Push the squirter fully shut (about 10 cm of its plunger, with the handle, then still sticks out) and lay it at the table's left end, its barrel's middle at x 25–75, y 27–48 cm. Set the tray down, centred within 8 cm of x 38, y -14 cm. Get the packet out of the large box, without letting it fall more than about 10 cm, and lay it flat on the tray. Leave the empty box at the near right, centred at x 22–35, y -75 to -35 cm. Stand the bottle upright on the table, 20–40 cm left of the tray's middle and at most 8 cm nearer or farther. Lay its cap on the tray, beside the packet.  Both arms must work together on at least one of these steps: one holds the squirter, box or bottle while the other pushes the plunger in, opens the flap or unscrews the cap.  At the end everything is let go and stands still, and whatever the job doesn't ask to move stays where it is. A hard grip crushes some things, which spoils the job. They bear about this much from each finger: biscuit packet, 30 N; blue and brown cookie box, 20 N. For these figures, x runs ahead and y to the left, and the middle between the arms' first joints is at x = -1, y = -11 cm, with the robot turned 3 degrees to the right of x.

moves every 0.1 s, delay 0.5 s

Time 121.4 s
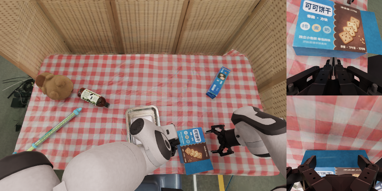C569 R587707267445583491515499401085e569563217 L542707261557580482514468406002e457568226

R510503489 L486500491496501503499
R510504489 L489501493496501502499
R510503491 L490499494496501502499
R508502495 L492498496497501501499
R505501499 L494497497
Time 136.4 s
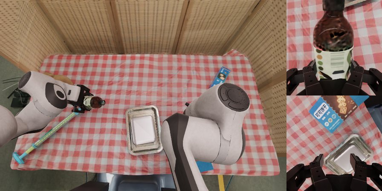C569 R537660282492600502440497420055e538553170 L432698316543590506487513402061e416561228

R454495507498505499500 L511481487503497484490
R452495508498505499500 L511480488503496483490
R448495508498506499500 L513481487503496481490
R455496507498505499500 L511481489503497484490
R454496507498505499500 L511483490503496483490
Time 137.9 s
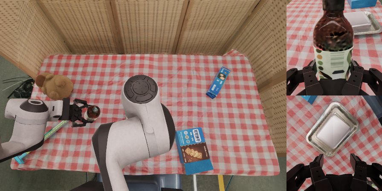C569 R491656287496600504433500426055e535553180 L438697300579560511509506401061e408562227

R457496505496504498500 L507488497505494482490
R455498505496504498500 L506489499505494483490
R454500505496504498500 L505490500505493484490
R449501506497504498500 L506490500505493484490
R456501504497504498500 L505490502506493486490
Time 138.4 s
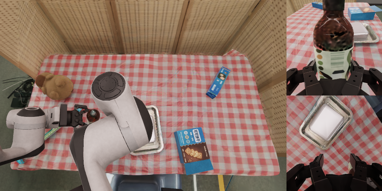C569 R477655288497600504431501428055e535553188 L440698295587548514515502401061e403564229

R456503505496504498500 L504491504506494488490
R458504505496504498500 L502492506506495490490
R459504506497504498500 L502492507506495491490
R462504506497503498500 L501492508506495492490
R468503505497503498500 L501494509506496493490
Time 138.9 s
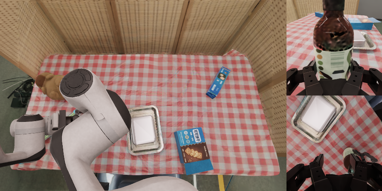C569 R461656289498600504430501429055e536555199 L442701291592536517519497402061e398568232

R474502505498503498500 L501495509506496494490
R479501506498504498500 L501496509506496495490
R483500505499504498500 L501497509506496495490
R486500505499504498500 L501497509506497496490
R487500504499503497500 L501498509506497496490
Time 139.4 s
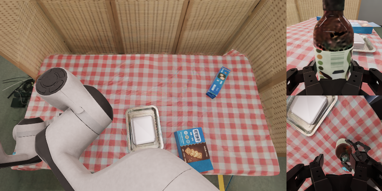C569 R448658290498600502430500429055e534559211 L442702290593531519521496402061e395570234

R488500504499503497500 L501499509505497496490
R487499504499503497500 L501500509505497496490
R489499503499504497500 L500500509505497496490
R493499503499504497500 L500500509505497497490
R495498503499504497500 L500500508505497497490
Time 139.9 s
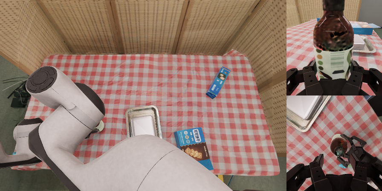C569 R443659291497600501430499429055e533561216 L443702290594530519521497402061e395571235

R497498503499503497500 L500500508505497497490
R498498503500503497500 L500500508505497497490
R498498503500503497500 L500500508505497498490
R497498502500503498500 L500500507503497498490
R497499501 L499500506
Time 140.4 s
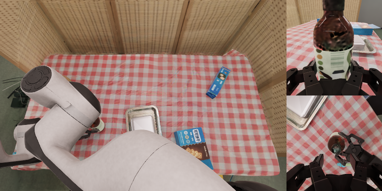C569 R440659291497600501429499429055e532563218 L443702290594529519521497402061e394572235

L499499504
L500500502
hold
hold
hold
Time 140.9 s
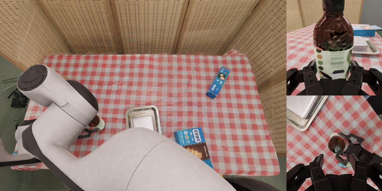C569 R440659291500600501428500431055e531564219 L443702292594525523524500403061e393573236

hold
hold
R501504500
R501509500
R500519500
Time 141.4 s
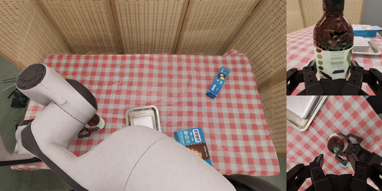C569 R439659292500600500427500432055e531564220 L443702293594525524525500403061e393573237

R499527499
R498526499
R497526499
R498523500
R498520500
R498517500
R498514500
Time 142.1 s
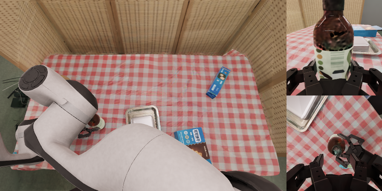C569 R440664292501600499427501431055e530565222 L443702293594525524525500403061e393573237

R498513500
R499513500e495499497
R499514500e494499496
R499512499
R499508497
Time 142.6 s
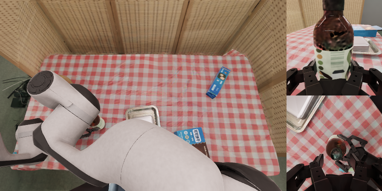C569 R439670292501600499427500431055e529567225 L443702293594525524525500403061e393573237

R499505497
R499503498
R499502498
R499502498
R500502497
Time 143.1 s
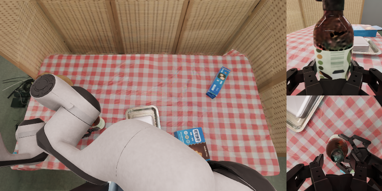C569 R439673292502600500428502431055e528568225 L443702293594525524525500403061e393573237

R501501497
R502499498
R502497499
R503496500
R502496500
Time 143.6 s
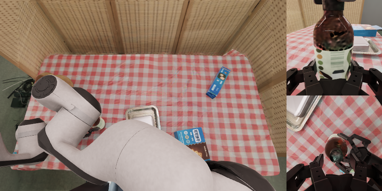C569 R438675292500600500427500432055e528568225 L443702293594525524524500403061e393573237

R502498500
hold
hold
hold
hold
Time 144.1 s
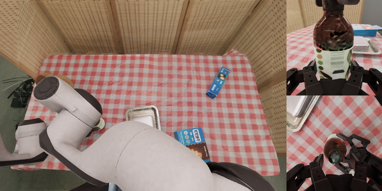C569 R439674292500600501427500432055e528567224 L443702293594525524525500403061e393573237

hold
hold
R499501500499500500460
R499501500499500500460
R499501500499500500460
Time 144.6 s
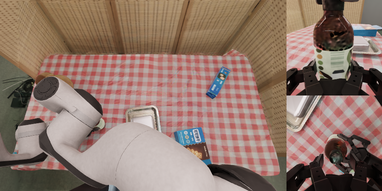C569 R439674291500600501427501431055e528567224 L443702292594525524525500403061e393573236

R499501501500500500460
R499501501500500500468
R498501500500500500474
R498501500500500500474
R498501500500500500474
hold
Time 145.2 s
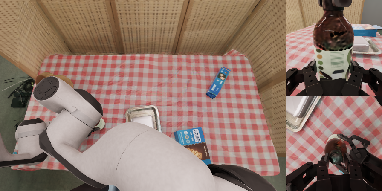C569 R439674292500600501427500431026e528567224 L443702292594525524525500403061e393573236

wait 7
R499501500500476500490
R499501500500452500490
R499501500499434500490
R500501500499425500490
R500501500499421499490
R500501501499420499490
R500501501499419499490
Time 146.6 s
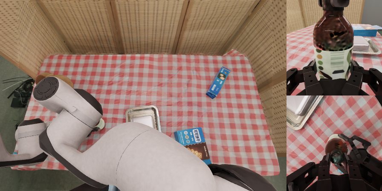C569 R439674291500600501441501420026e529567224 L443702292594525524525500403061e393573236

R500501501499419500490e507506510
R500501502498419500490e507506510
R500503502499418500490
R500504502499417499490
R500506502499416500490
